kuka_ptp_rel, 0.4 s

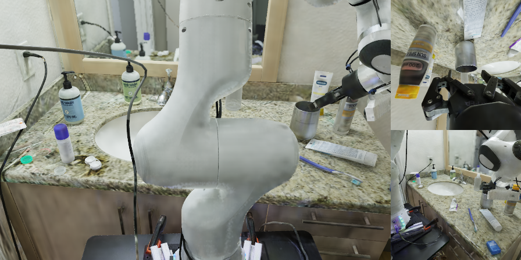R joints -1 27 -59 -117 71 102 -134, 458 -364 130, 56 43 -71, -60 80 1, 89. Camera -402 46 577, 85 -3 -53, -3 -100 0

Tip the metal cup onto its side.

PTP_REL {A1 0.41, A2 1.73, A3 2.29, A4 -1.47, A5 3.10, A6 2.09, A7 -1.69}
GRIP(88.2)
